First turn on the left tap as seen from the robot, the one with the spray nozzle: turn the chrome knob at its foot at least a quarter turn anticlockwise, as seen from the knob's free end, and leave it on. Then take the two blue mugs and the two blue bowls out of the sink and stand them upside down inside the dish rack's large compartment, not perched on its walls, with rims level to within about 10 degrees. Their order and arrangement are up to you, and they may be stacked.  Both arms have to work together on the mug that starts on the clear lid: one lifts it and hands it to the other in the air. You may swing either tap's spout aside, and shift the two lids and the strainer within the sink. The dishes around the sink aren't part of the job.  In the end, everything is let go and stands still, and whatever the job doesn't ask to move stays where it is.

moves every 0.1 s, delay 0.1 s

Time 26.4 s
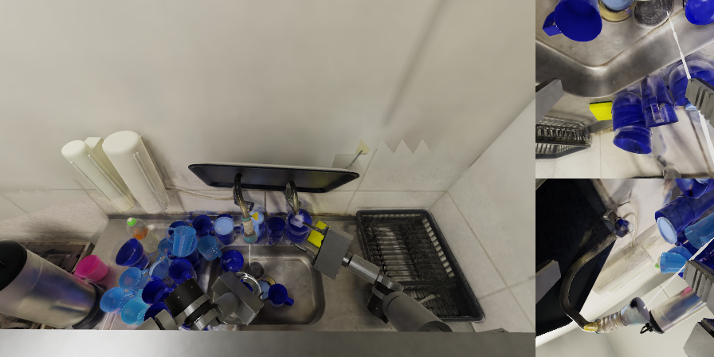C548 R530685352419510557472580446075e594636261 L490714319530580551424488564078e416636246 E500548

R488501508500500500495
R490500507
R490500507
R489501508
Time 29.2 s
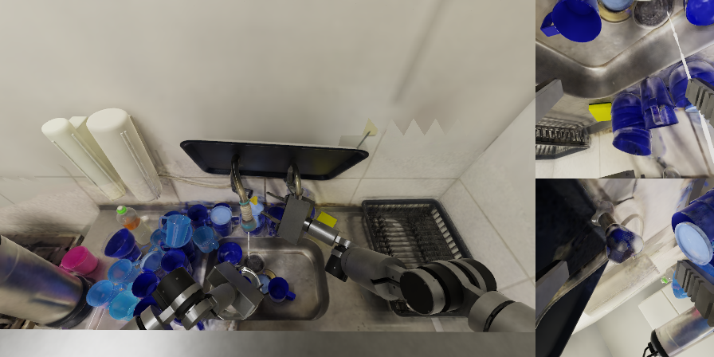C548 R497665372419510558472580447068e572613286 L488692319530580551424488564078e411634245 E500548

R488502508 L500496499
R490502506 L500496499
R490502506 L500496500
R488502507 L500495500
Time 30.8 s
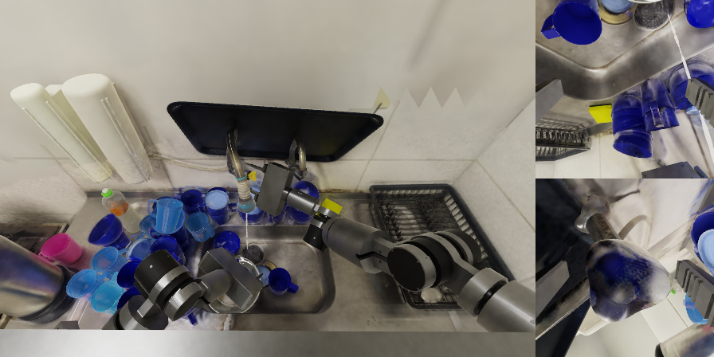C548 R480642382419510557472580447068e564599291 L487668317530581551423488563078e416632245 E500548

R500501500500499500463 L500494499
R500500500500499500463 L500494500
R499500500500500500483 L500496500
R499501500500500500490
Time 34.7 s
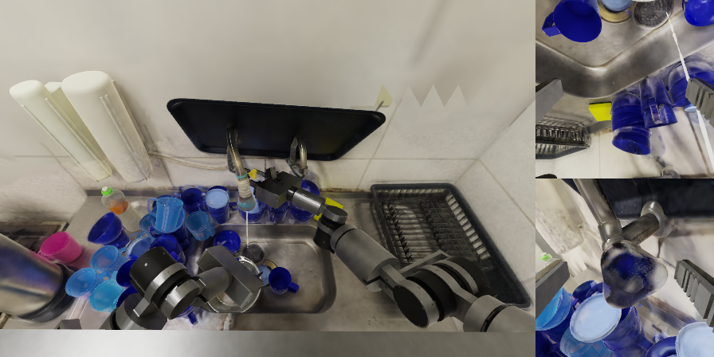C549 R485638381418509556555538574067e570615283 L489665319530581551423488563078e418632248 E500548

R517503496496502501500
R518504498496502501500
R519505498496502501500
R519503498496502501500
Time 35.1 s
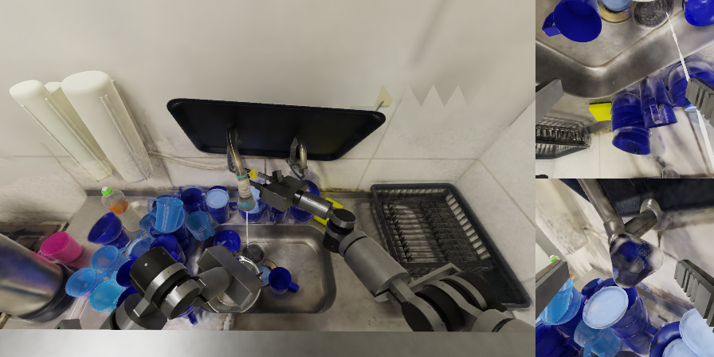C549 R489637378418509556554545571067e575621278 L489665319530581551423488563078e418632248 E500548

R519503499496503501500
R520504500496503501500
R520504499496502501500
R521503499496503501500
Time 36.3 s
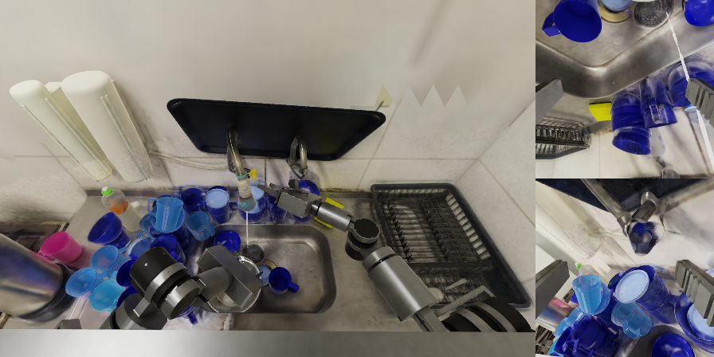C549 R499635367417509555546566559067e588630268 L489665319530581551423488563078e418632248 E500548

R516500506499504500500
R515501506499504499500
R514501506499503499500
R514502509501503498500
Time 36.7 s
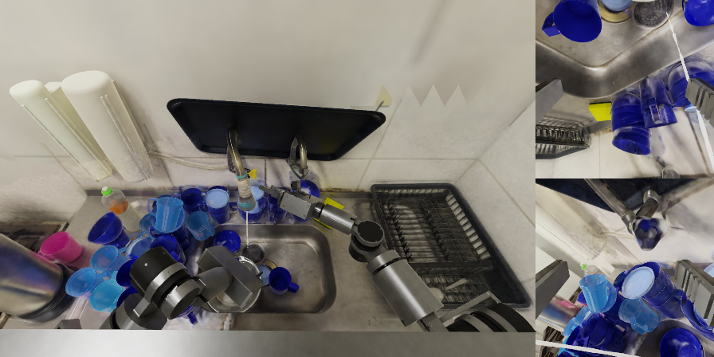C549 R500633364417509555545570556067e590632266 L489665319530581551423488563078e418632248 E500548

R516497503500503498500
R517491495499504499500
R516497501501504498500
R514503510502503497500
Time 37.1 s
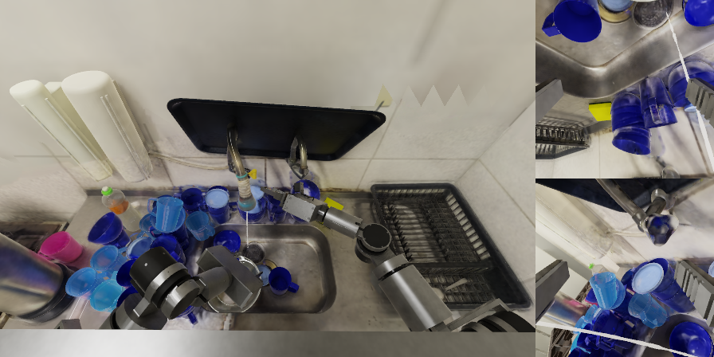C549 R501630359417509555543572554067e593633263 L489665319530581551424488563078e418632248 E500548

R514503513502503497500
R514503513502504497500
R513504513502504497500
R513504513502503497500
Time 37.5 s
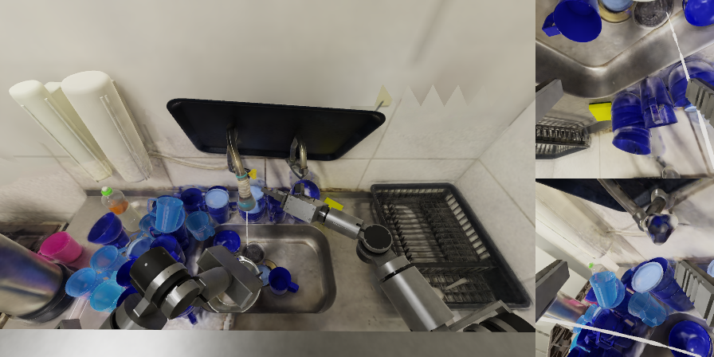C549 R501630359417509555544572554067e593633262 L489665319530581551423488563078e418632248 E500548

R508502508
R505500505
R503500503
R502500502
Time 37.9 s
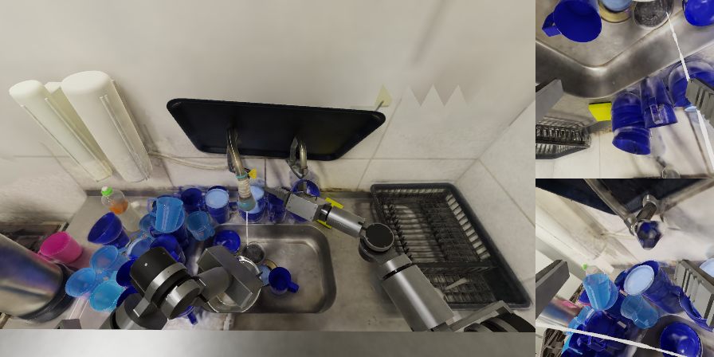C549 R504631361418510556546570554067e593633263 L489665319530581551423488563078e418632248 E500548

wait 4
B502498494
B502495488
B503493484
B503491481
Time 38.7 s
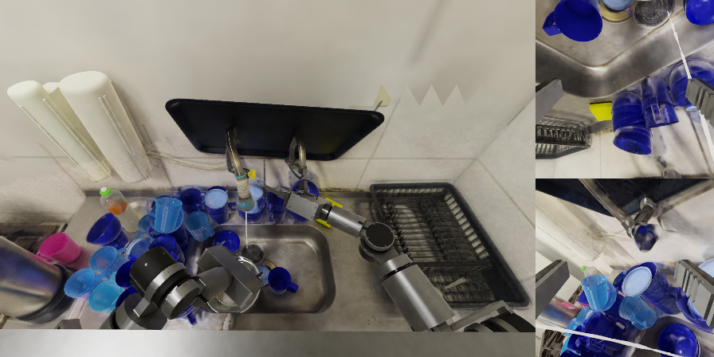C549 R505631362418510557547570554067e594633262 L489665320530581551424488564078e418632249 E500548

B503490479
B503489479
B503489479
B503489478
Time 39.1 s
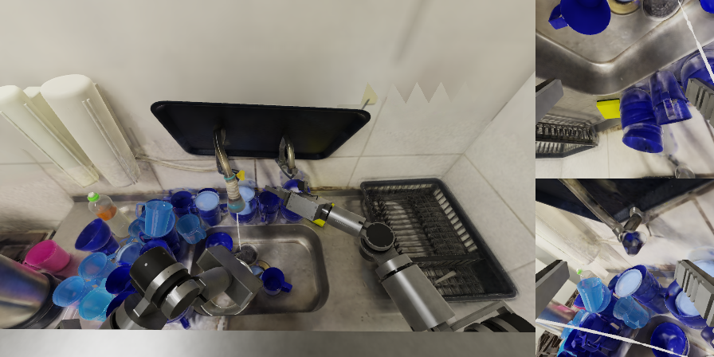C549 R503631356419510558547570554067e591633256 L487665314531581551424488564078e416632243 E500548

B504489478
B504489478
B504489478
B503489479
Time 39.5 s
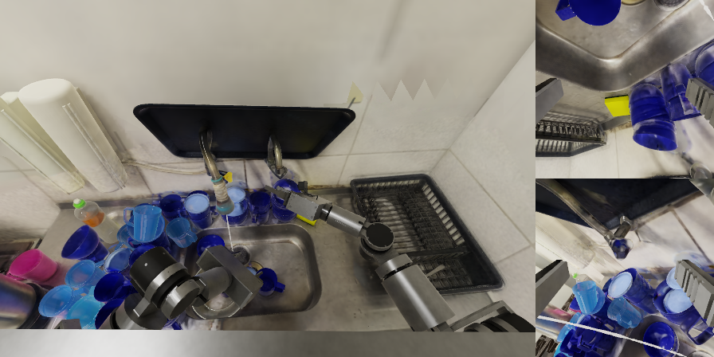C549 R502630358418510557546570554067e591632259 L487664316530581551424488563078e416631244 E500548

B503490479
B503490479
B503490479
B504489478
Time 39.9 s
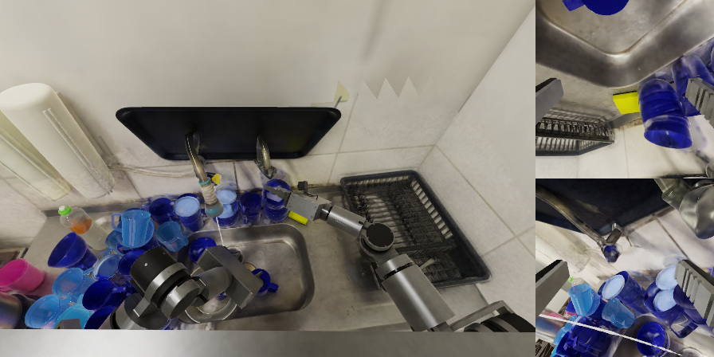C549 R505634352418510557547570554067e594636253 L490668310530581551424488564078e419634239 E500548

B504489478
B503492484
B502495490
B502497494
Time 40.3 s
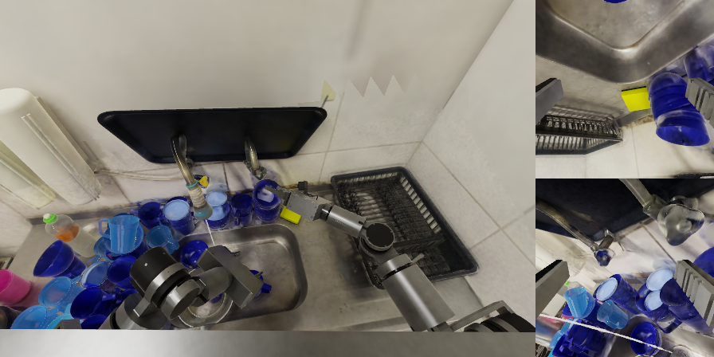C549 R501631357419510558547570554067e589633258 L485665315531581551424488564078e414632245 E500548

hold
hold
hold
hold
R501498499496502501460
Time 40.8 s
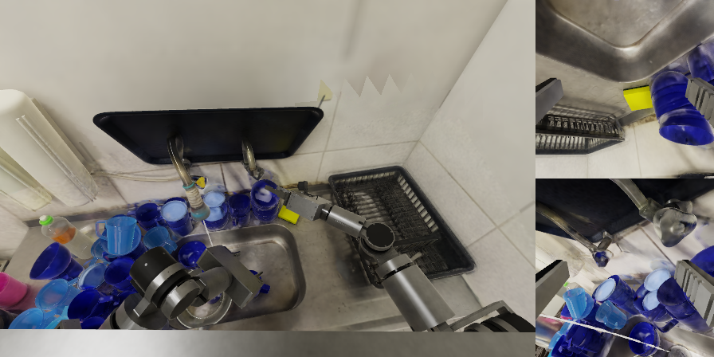C549 R501631357419510557547570554067e589633258 L485665315531581551424488564078e414632245 E500548

R502496497492503502460
R505495495488503502477
R507494494485504502493
R507493494484505501500
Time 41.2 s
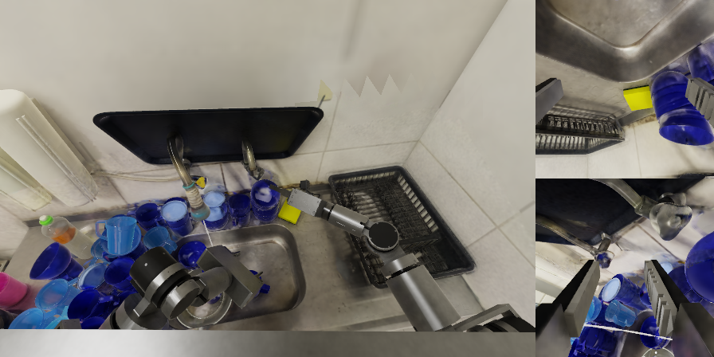C549 R502629356421516559546579540027e589633257 L485665315531581551424488564078e414632245 E500548

R507493494484505502500
R506492493484505502500
R506492493483505502500
R506492493484505502500
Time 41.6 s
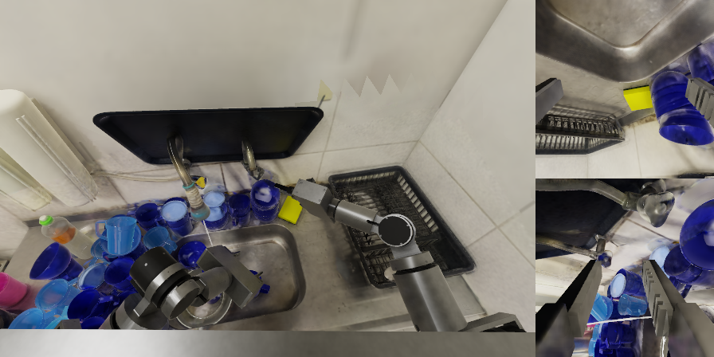C549 R505626353424528559544588515026e586633256 L485665315531581551424488564078e414632245 E500548

R506492493484505503500
R506492494483505503500
R507492494483505503500
R506491493483505503500e497493516
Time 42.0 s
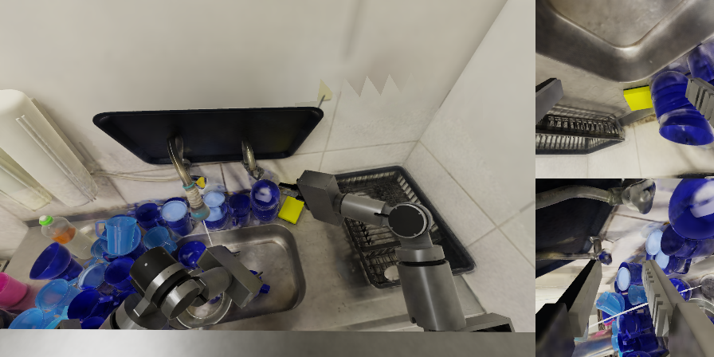C549 R508623350427539556540591488026e580630258 L485665315531581551424488564078e414632245 E500548

R506491493483505503500e500493519
R507491493484504502500
R506491493484505503500
R506491493483505503500
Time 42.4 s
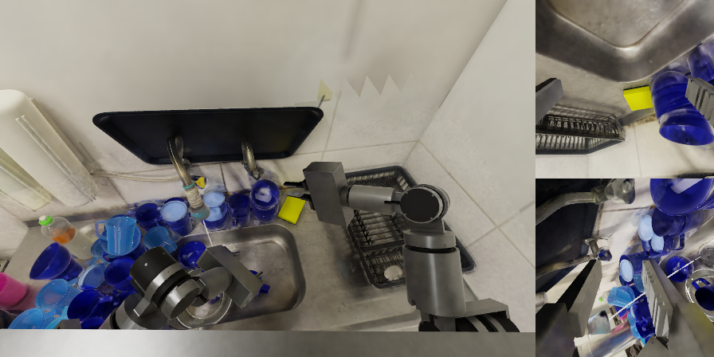C549 R511620347429549550533586462026e578627265 L485665315531581551424488564078e414632245 E500548

R506491493483505503500e501489522
R506491493483505503500e505489523
R507491493484504502500
R504492495487503502500
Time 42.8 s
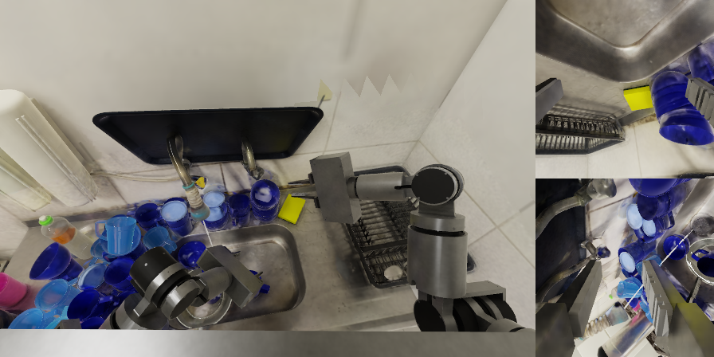C549 R513616344430558542525575439026e577623273 L485665315531581551424488564078e414632245 E500548

R503494496490503502500
R502497498495502501500e506497508
Re508499505
hold
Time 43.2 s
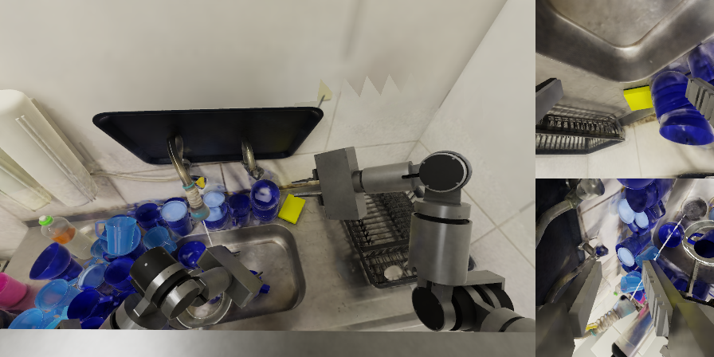C549 R514615342430561537521568429026e577620277 L485665315531581551424488564078e414632245 E500548

hold
L492510506500498502500e498500501
L472535522498493506500e492501506
L446562538495487509500e485502513
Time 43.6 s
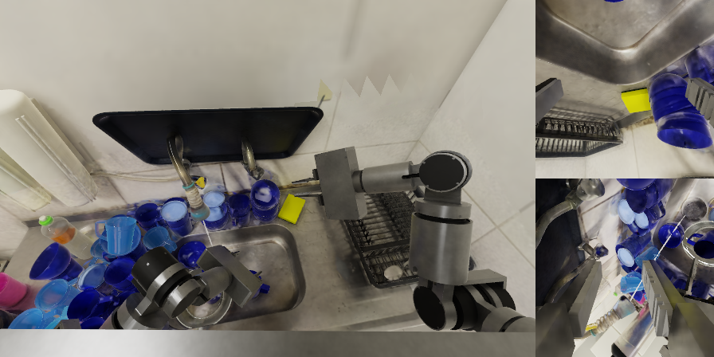C549 R515615343430561538521568429026e578620277 L482669318527582551423487562078e413632246 E500548

L423575546494484510500e479503517
L412572543495483510500e477502517
L418558532496484508500e480501516
L445535519497489505500e487500511
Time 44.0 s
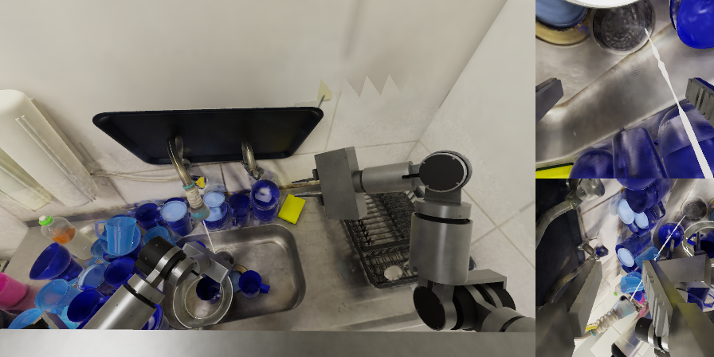C549 R515615342430561538521568429026e578620277 L451699335503588548413479544078e405633251 E500548

L477512508499496502500e495499505
L496501502
hold
hold
